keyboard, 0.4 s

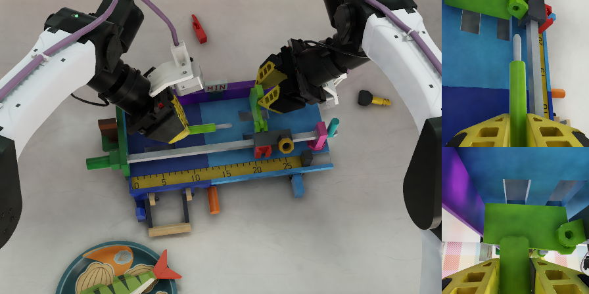R 97 749 426, -71 69 -10, 17 3 -98, 21. L -30 765 370, 69 69 -21, 14 -41 -90, 12. Camera 859, 4 91 41, 100 -4 0

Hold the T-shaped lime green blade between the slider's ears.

R> x21 L> x12
